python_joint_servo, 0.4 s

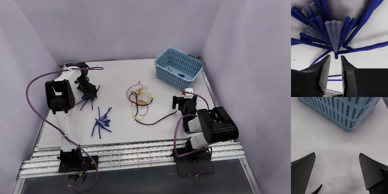R joints 4 81 4 64 10 -2, 320 -315 66, 97 -11 -22, -9 -99 8, 86. L joints -1 134 110 -68 0 -49, 422 271 24, -3 1 -100, 74 -67 -2, 23. Camera -186 -46 864, 57 -4 -82, -8 -100 -1
right.servo_j([0.067, 1.417, 0.064, 1.125, 0.172, -0.037])
right.gripper.move(0.086)
left.servo_j([-0.012, 2.331, 1.926, -1.192, -0.002, -0.854])
left.gripper.move(0.023)

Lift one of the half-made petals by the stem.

left.servo_j([-0.010, 2.321, 1.928, -1.193, -0.002, -0.852])
left.gripper.move(0.014)
